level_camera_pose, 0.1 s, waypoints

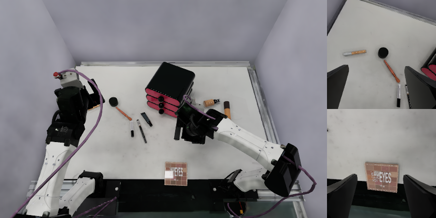R 92 808 334, -16 93 34, 97 20 -9, 69. L -305 646 457, -19 33 92, 96 -14 25, 88. Camera 965, 0 86 51, 100 0 0
R523702333484593534597520491069 L424661364481533592596486525088

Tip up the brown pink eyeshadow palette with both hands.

R522706325489594531598516487068
